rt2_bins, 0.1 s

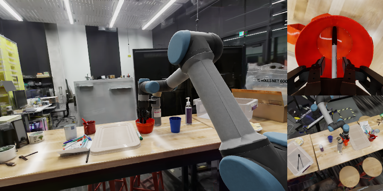R 709 -50 74, 1 12 -99, -100 9 0, 36. Camera -25 535 382, 76 -63 -13, -64 -76 -6

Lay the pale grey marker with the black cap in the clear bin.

0 128 128 129 128 128 128 255
